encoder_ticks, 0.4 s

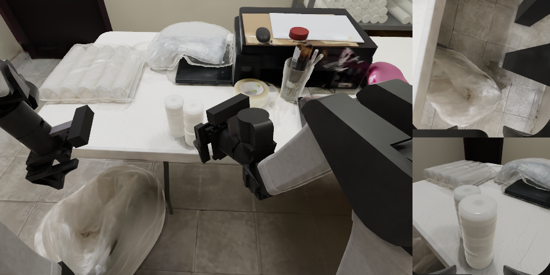R joints 23 105 36 54 -17 -4, 395 13 50, 73 63 -26, 65 -76 -1, 66. L joints 28 101 71 -65 14 103, 266 346 50, 4 -25 -97, -97 -25 2, 63. Camera -19 -16 514, 67 5 -74, 7 -100 -1
2309,3248,2457,2662,1856,2001,66,2362,3192,2852,1313,2203,3226,63

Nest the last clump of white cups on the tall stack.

2299,3227,2443,2632,1837,1994,67,2362,3192,2852,1313,2203,3226,63
